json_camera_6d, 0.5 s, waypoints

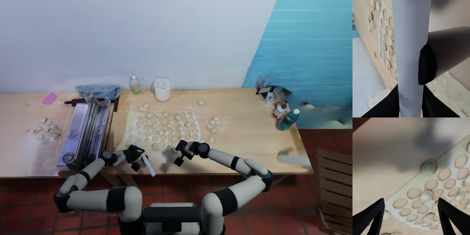R 46 210 1209, -17 34 92, -82 -57 6, 65. L -210 213 1213, 67 0 74, -53 70 48, 24. Camera 1270, 0 -55 -84
{"right": {"position": [0.046, 0.210, 1.209], "rotation": [-0.544, 0.749, -0.378, -0.822, -0.567, 0.059], "gripper": 0.065}, "left": {"position": [-0.210, 0.213, 1.213], "rotation": [0.515, 0.718, -0.469, -0.530, 0.696, 0.484], "gripper": 0.024}}

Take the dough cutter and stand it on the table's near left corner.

{"right": {"position": [0.124, 0.172, 1.286], "rotation": [-0.864, 0.428, -0.266, -0.502, -0.780, 0.374], "gripper": 0.066}, "left": {"position": [-0.346, 0.233, 1.215], "rotation": [0.853, 0.433, -0.292, -0.319, 0.875, 0.365], "gripper": 0.000}}
